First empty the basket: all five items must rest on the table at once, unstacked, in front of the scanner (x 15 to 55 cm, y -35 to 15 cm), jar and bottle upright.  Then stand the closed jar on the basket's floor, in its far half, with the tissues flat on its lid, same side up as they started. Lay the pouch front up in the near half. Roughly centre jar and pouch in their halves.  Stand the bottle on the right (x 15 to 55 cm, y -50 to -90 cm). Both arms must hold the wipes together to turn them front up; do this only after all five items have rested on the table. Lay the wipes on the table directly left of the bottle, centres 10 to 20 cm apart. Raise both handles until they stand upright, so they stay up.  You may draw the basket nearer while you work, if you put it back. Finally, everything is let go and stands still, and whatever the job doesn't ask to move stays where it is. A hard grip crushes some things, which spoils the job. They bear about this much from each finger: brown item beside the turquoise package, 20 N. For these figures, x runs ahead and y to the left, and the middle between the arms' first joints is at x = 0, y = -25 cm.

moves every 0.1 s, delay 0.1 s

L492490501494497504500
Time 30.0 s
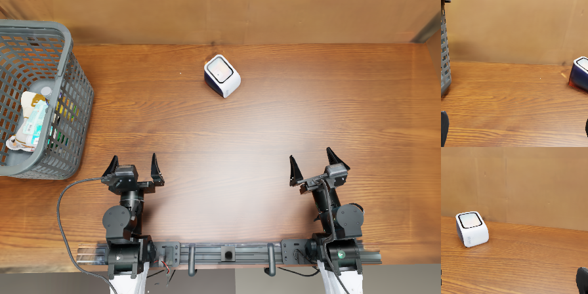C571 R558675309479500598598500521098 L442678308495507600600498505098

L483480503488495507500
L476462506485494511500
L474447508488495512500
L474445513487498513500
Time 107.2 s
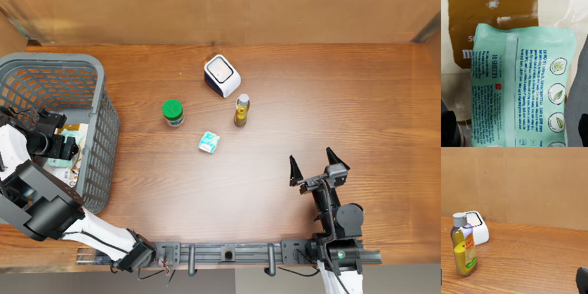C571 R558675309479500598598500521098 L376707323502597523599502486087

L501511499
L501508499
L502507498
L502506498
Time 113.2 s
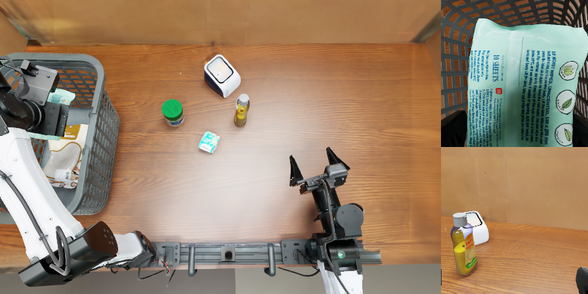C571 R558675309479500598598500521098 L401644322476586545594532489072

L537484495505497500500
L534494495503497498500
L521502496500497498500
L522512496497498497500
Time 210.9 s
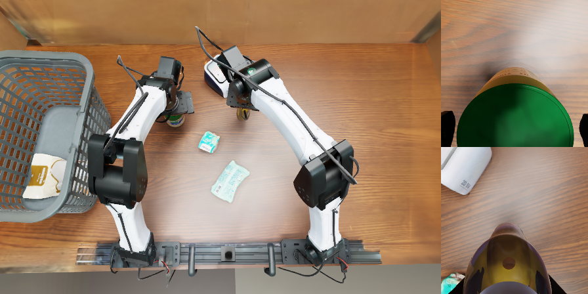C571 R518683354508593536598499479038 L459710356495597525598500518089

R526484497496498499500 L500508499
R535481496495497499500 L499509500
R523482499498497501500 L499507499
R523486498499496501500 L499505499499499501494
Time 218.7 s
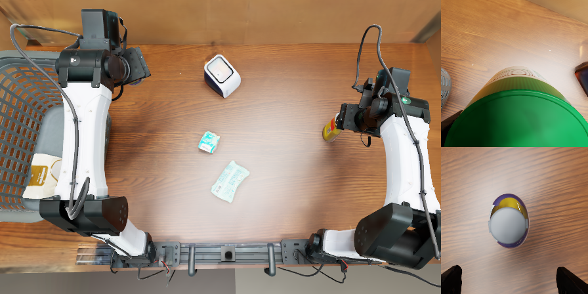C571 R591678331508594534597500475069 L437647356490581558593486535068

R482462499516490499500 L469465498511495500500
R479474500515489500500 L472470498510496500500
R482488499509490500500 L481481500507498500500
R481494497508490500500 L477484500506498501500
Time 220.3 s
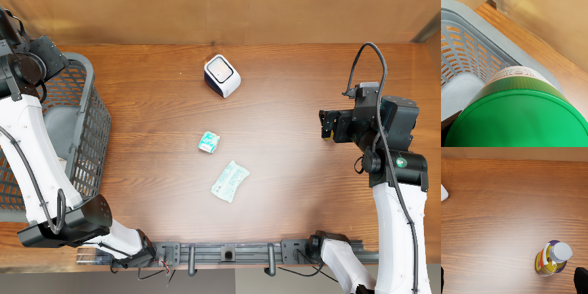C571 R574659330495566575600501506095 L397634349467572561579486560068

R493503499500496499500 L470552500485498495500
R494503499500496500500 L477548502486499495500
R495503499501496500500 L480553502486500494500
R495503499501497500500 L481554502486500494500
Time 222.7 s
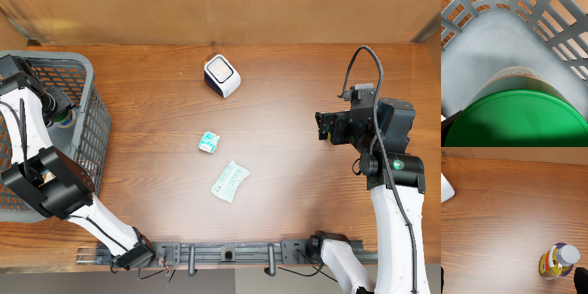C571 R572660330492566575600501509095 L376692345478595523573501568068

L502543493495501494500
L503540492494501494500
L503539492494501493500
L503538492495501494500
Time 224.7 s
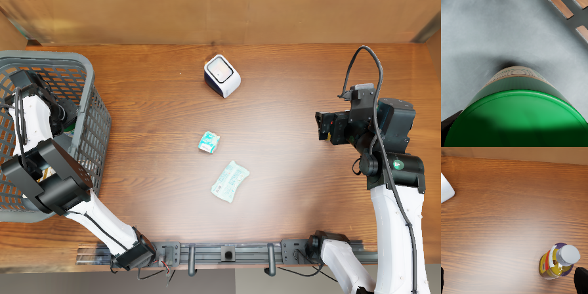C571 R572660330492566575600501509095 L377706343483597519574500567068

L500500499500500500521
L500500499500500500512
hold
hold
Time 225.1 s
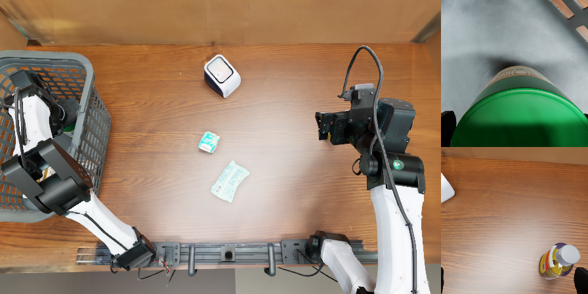C571 R572660330492566575600501509095 L377706343483597519574500567087

hold
L500477500
L500454500
L498431506506499503500
L495419512512499507500
L502416507515498507500
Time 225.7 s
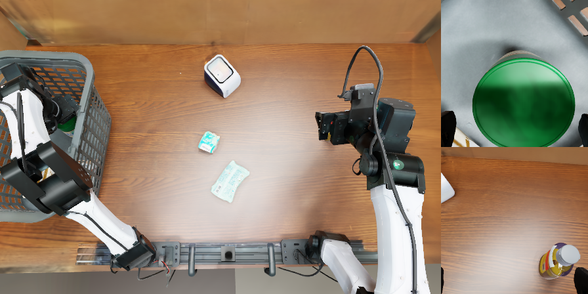C571 R572660330492566575600501509095 L378694341486598515574500567087

L506410507519497508500
L512408506522498509500
L518410506523499508500
L528417504521501508500
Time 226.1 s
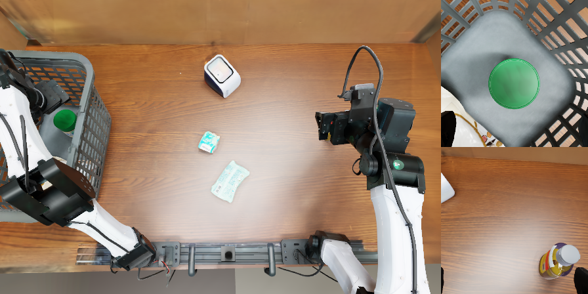C571 R572660330492566575600501509095 L379671341479593531573494568087

L537421506520504508500
L549430505517509508500
L555438504514511508500
L554454502510513507500
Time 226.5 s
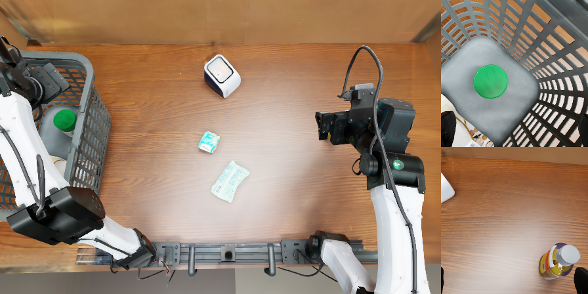C571 R572660330492565575600501509095 L393651343475584548579489560087

L550469500506513506500
L546480497503512506500
L531487497501508505500
L531490496500509506500
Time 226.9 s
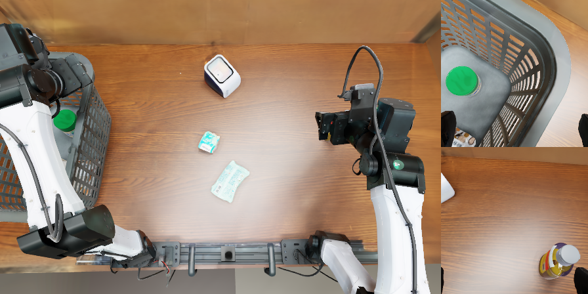C571 R572660330492565575600501509095 L409644344480581556588489547087

L534492495500511507500
L542492494499513508500
L530490494501510506500
L528494494500509506500
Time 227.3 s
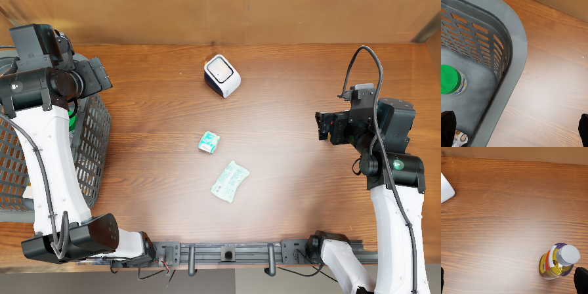C571 R572660330492565575600501509095 L421644344485581557594493535087

L532501493498510505500
L541505495497513505500
L528500495499509504500
L526503494498509504500
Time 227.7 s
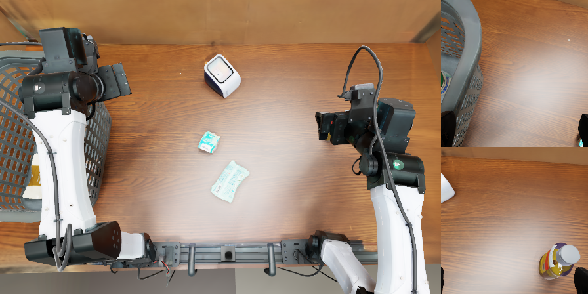C571 R572660330492565575600501509095 L432648343490583555597496523087

L528508493497510504500
L536513493496512503500
L525507494498508503500
L524507495498508503494
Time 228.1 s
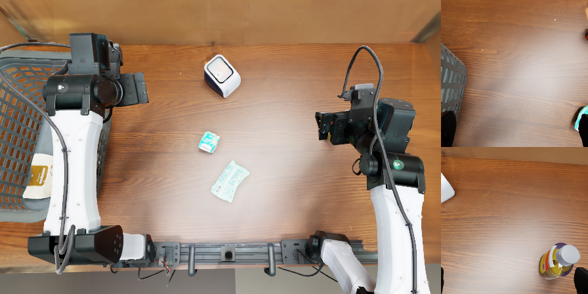C571 R572660330492565575600501509095 L441654341495587550599499512087

L527510495498509502494
L534515495497511502495
L523509496498508502500
L524510496498508502500
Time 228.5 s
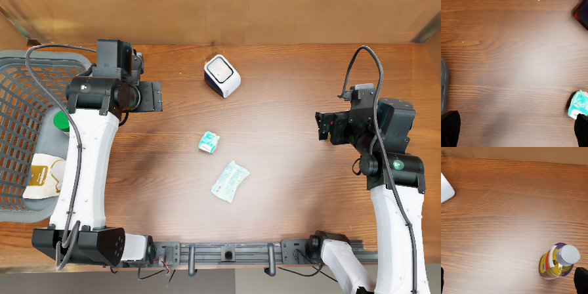C571 R572660330492565575600501509095 L450660340499589545600500502081

L527515496497509502500
L534522495495511502500
L524515497497507501500
L523518498496507501500
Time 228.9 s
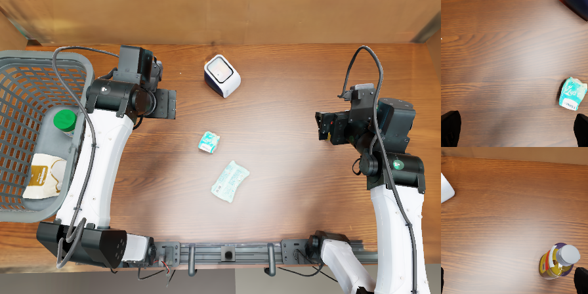C571 R572660330492565575600501509095 L458665338503591541600501492081

L527523498495508501500
L534530496494511502500
L525522497495508502500
L524522496495508501500
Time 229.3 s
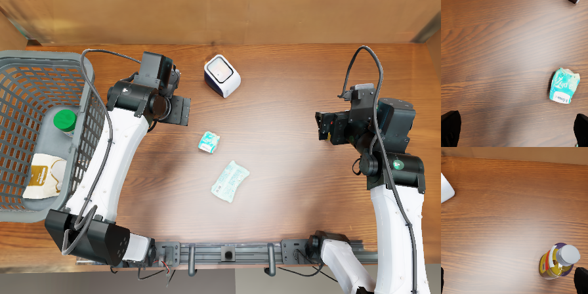C571 R572660330492565575600501509095 L466673337505593535599501483081

L527523496496508501500
L533530494495510501500
L525523495495508501500
L524523495496508501500
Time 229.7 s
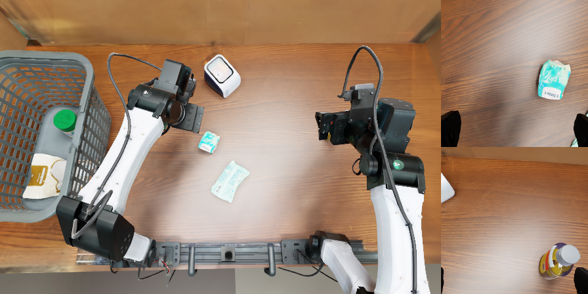C571 R572660330492565575600501509095 L474681335507595530597501475081

L526526495496508501500
L531533492495510501500
L523525494496507501500
L520526494496506501500
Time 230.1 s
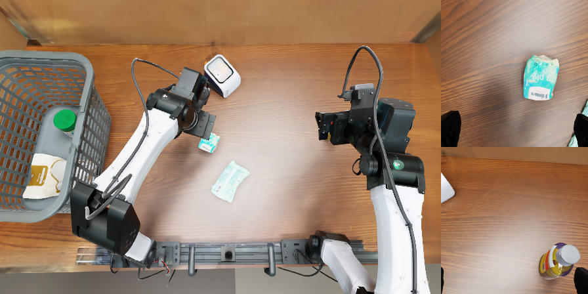C571 R572660330492565575600501509095 L481690333508596526594501467081

L521528496498506500500
L523535493497507501500
L518529492496506501500
L512524494497504501500
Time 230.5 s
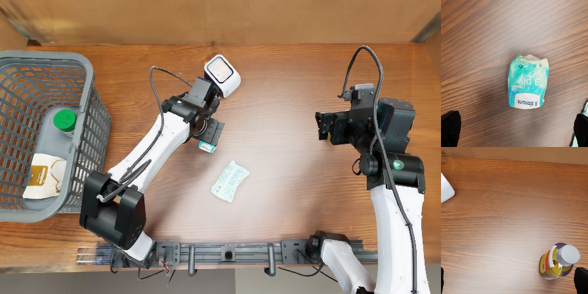C571 R572660330492565575600501509095 L486699332509597523592501462081

L509520498499503500500
L507521497
L506520496
L506516496
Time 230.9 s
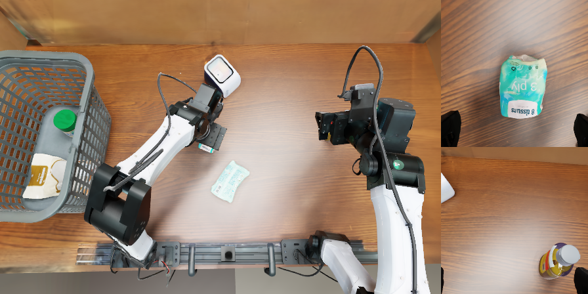C571 R572660330492565575600501509095 L487705332509597523592500461081

L507513497
L507512497
L506512497
L506512497
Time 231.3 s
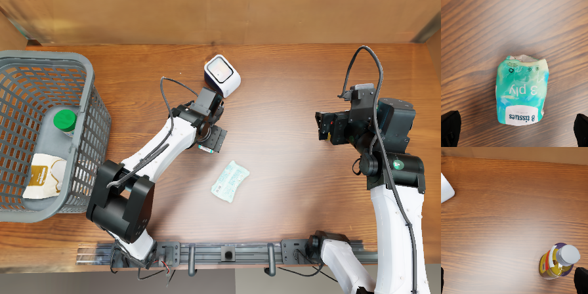C571 R572660330492565575600501509095 L488708332509597523592500461081

L506511497
L506508497
L505505497
L505503498
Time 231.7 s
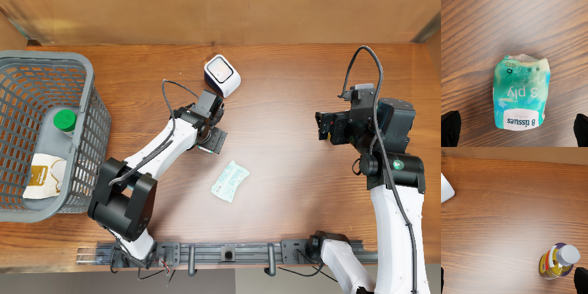C571 R572660330492565575600501509095 L488710332509597522592500460081

L505503498
L505503498
L505503498
L504503498
L502502499
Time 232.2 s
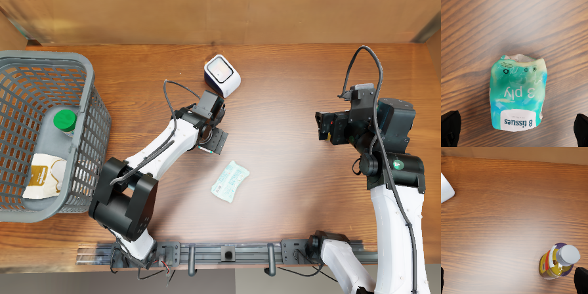C571 R572660330492565575600501509095 L489711331509597522591500459081

hold
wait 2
L500513501500502500500
L500523503500503500500
L499529500498504501500
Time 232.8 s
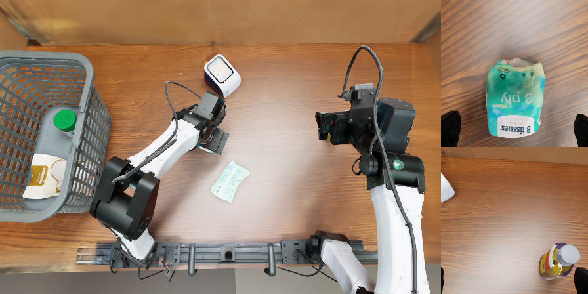C571 R572660330492565575600501509095 L490714332510597523591500459081

L498523499498503501500
L498516500
L498513500
L498512500
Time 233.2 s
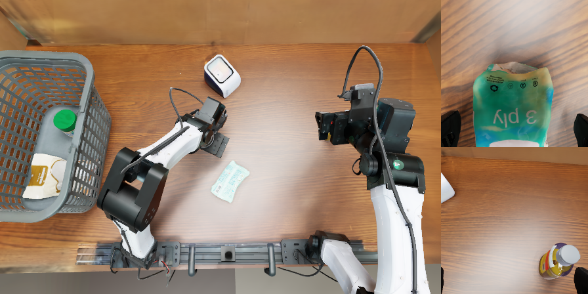C571 R572660330492565575600501509095 L490721332510597522590500457081

L498511499
L498506500499501500495
L498502500499501500495
L498500501500501500494
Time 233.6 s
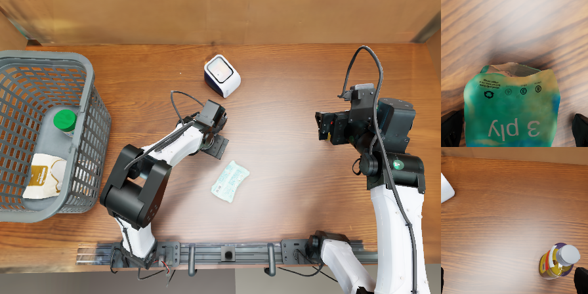C571 R572660330492565575600501509096 L490724331510597521590500456076

L498500501500501500494
L498500501500501500494
L498500501500500500494
L498500501
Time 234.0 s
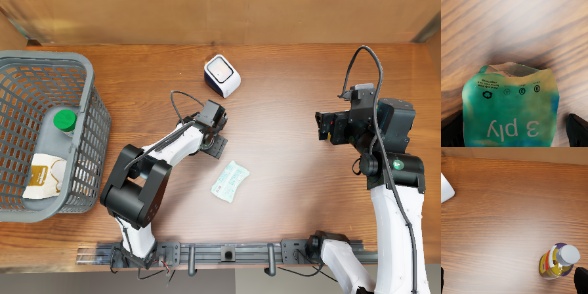C571 R572660330492565575600501509096 L490724331510597521590500455067

L498500501
L498500501
hold
hold
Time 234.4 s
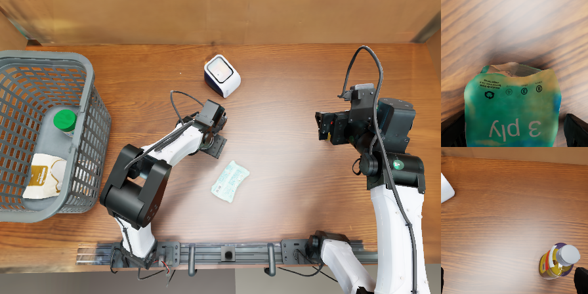C571 R572660330492565575600501509096 L490724331510597521590500456066

L500500500500500500495
L500500500500500500495
L500500500500500500494
L500500500500500500494
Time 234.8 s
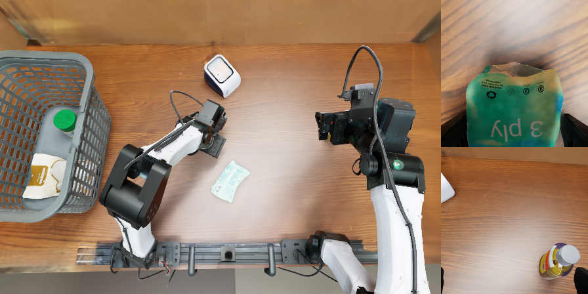C571 R572660330492565575600501509096 L490724332510597521590500456060

L500500500500500500494
L500500500500500500494
L500500500500500500494
L499500500500500500494
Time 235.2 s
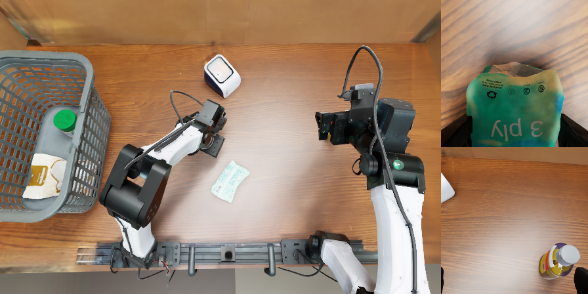C571 R572660330492565575600501509096 L490724331511597521590500456054

L499500500500500500494
L499500500500500500495
L500500500500500500495
L500494500500500500507
L500488500
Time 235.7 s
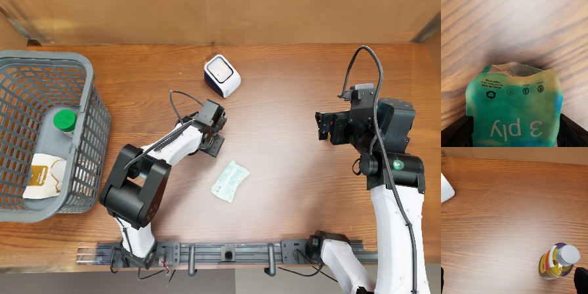C571 R572660330492565575600501509096 L490724331511597521590500456053

L500488500
L501487502
L502488503
L502487504
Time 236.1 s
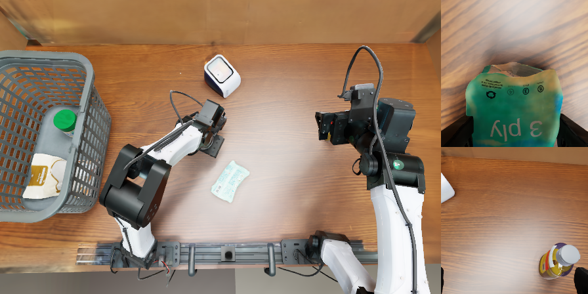C571 R572660330492565575600501509096 L489724331510597520590500456053

L502488504
L502488504
L503488505
L503489506503500499500
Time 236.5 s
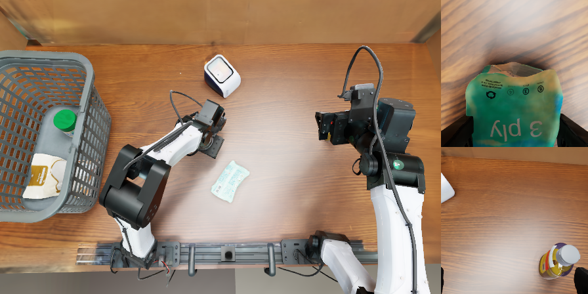C571 R572660330492565575600501509096 L489724330509598518590500456053

L504489507503500499500
L503491506503500499500
L502495504
hold
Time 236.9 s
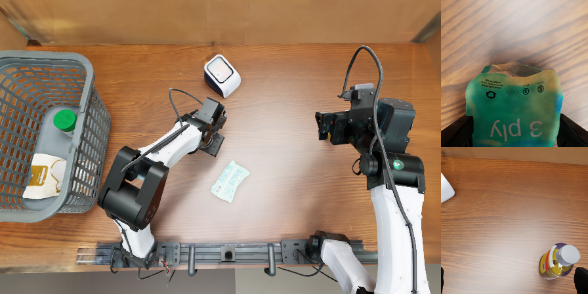C571 R572660330492565575600501509096 L489721331510597520590500456053

hold
hold
L500491501
L500481501
L498460501
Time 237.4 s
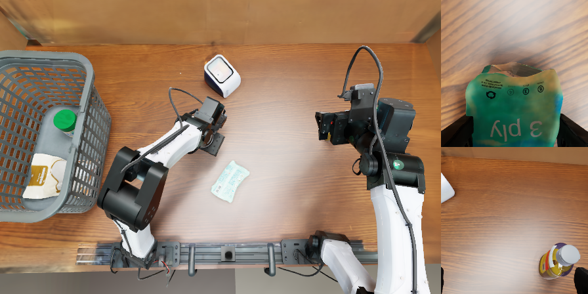C571 R572660330492565575600501509096 L489719331510598520590500456053

L497444503502499499500
L487437507504496499500
L477438510505494499500
L465446510504491499500
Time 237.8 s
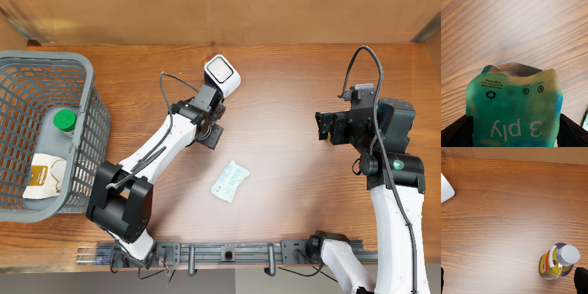C571 R572660330492565575600501509096 L486699332510597522591500459053

L459450510504490500500
L456453509505489500500
L455454510506489500500
L453455509507489500500
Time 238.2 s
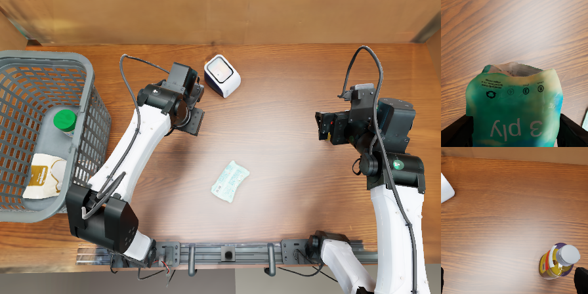C571 R572660330492565575600501509096 L472681336508596528596501471053

L451456508507488501500
L450457506508488501500
L450457506508488502500
L449458504509488503500
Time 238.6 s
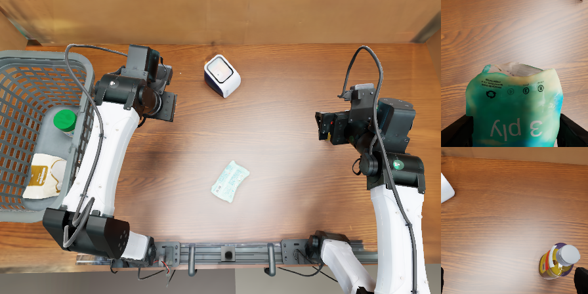C571 R572660330492565575600501509096 L455665339503593538599502486053

L448459504509487503500
L446461502509487503500
L445462502509486504500
L444465500508486504500
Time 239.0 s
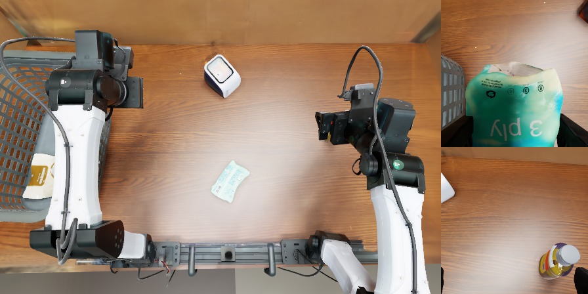C571 R572660330492565575600501509096 L437650341495587549600504503053

L442468500507486505500
L446480500504487504500
L451493502500489503500
L454505504497490502500
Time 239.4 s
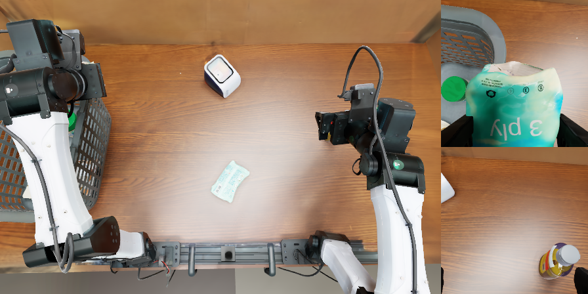C571 R572660330492565575600501509096 L419636340483580558598507520053

L468511506496493501500
L468515505495493500500
L464517505494492500500
L455520504493490499500
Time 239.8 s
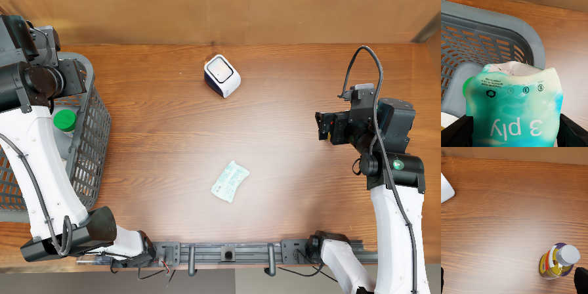C571 R572660330492565575600501509096 L408636340477580556595508529053

L467520504494494499500
L471527504492495497500
L471533504491495496500
L465541505488494495500
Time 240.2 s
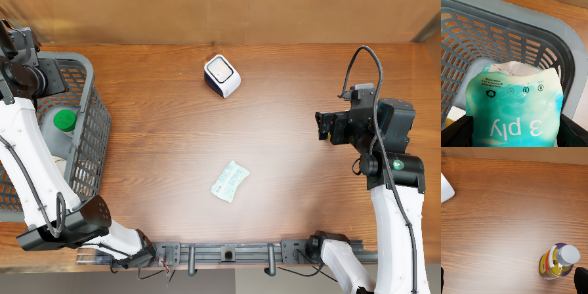C571 R572660330492565575600501509096 L397640340473582550593508536053

L474536505490496495500
L478538505490497494500
L480540504490497494500
L477547504489496492500
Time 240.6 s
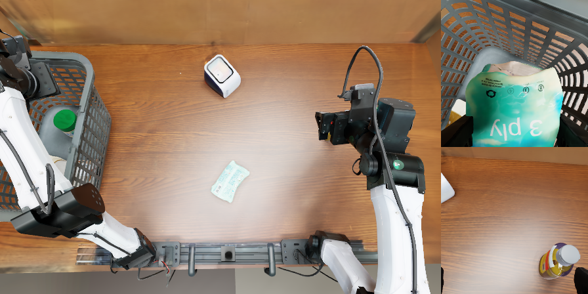C571 R572660330492565575600501509096 L389648341474587542591508541053

L483542504490498493500
L485543504491498492500
L486545505491499491500
L483552505490498490500
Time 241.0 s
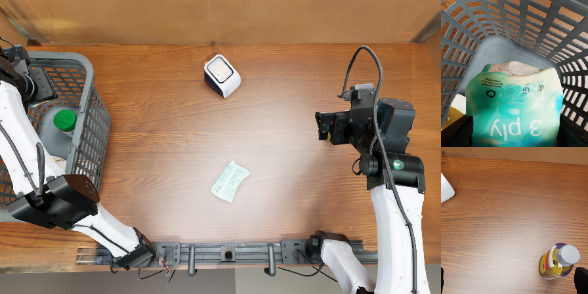C571 R572660330492565575600501509096 L384658341477591534590506543053

L487546505491499491500
L489545504492499491500
L490546505494499492500
L487553506493499491500
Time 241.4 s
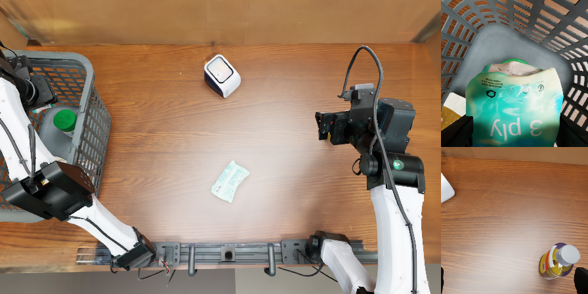C571 R572660330492565575600501509096 L379668342482594528589504545053

L492549503493499491500
L497554500492500491500
L500551500494500493500
L502551498494500493500
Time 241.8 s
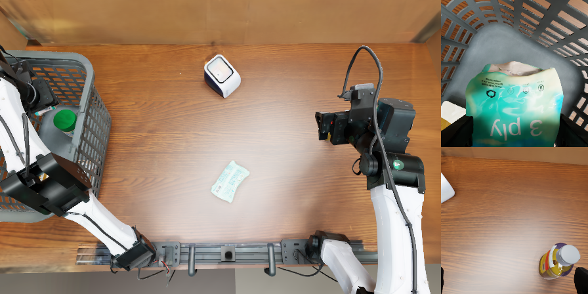C571 R572660330492565575600501509096 L376678344484595526589502546053

L503547496494500493500
L503536495495500494500
L503532495496500495500
L503531496496500495500
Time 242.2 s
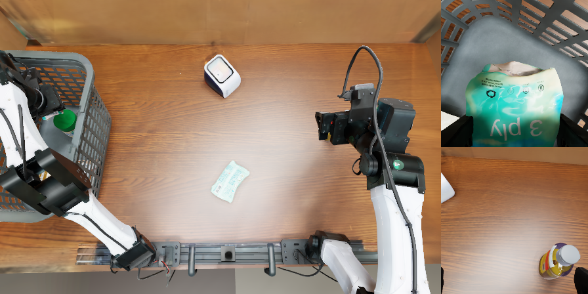C571 R572660330492565575600501509096 L376684344486596524589501546053

L504530495496500495500
L504527495496500495500
L504527494496500495500
L504526495497500496500
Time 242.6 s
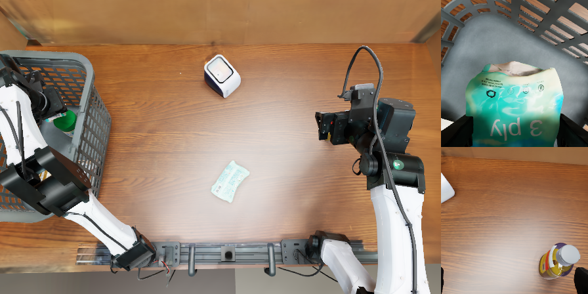C571 R572660330492565575600501509096 L376688345486596524589501546053

L504526494496500496500
L505523494496500496500
L504521494497500496500
L504520494497500496500
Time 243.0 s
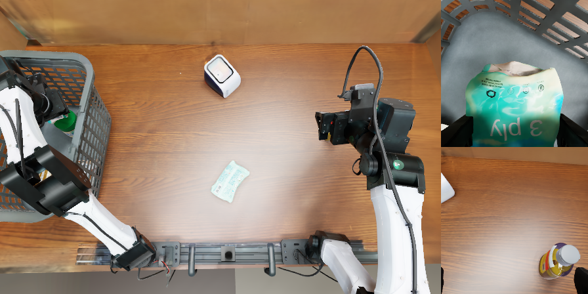C571 R572660330492565575600501509096 L376691345487596524589501546053

L504518494497500496500
L504515495497500496500
L504515494497500496500
L504515494497500496500
L504515494497500496500
